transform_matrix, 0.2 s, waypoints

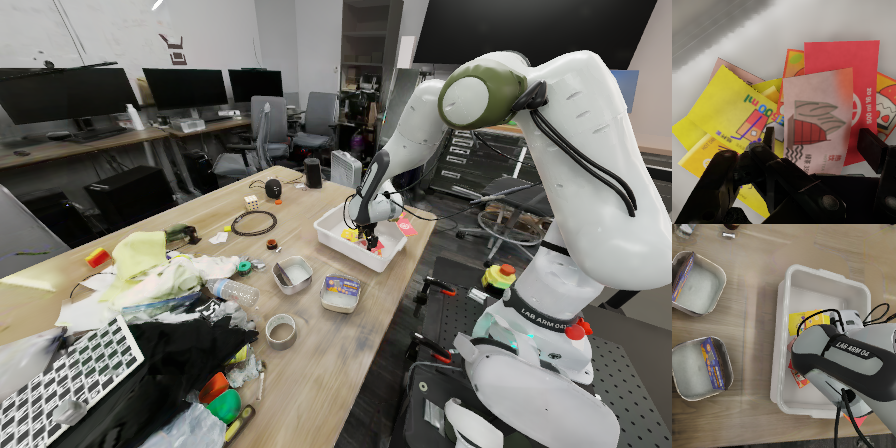R 503 -203 19, 5 -4 -100, -78 62 -6, 74. Camera 276 507 657, 37 -72 -59, -87 -48 3
matrix: -0.622 -0.781 0.048 0.503 -0.783 0.621 -0.039 -0.203 0.000 -0.062 -0.998 0.019; gripper: 0.074

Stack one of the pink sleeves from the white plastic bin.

matrix: -0.624 -0.780 0.044 0.503 -0.781 0.623 -0.040 -0.203 0.004 -0.059 -0.998 0.019; gripper: 0.066
